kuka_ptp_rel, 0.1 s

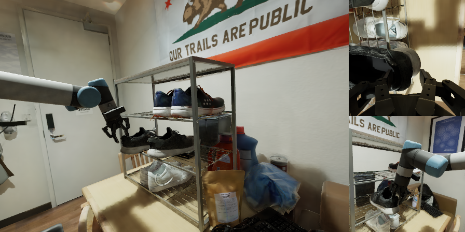R joints -181 -88 100 -119 -91 94, 570 117 320, 29 -3 -96, -95 8 -29, 47. Camera 222 -645 506, 69 72 -12, 71 -70 -7

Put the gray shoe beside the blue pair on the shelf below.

PTP_REL {A1 0.04, A2 -0.63, A3 0.30, A4 -0.41, A5 -0.05, A6 0.01}
GRIP(46.6)
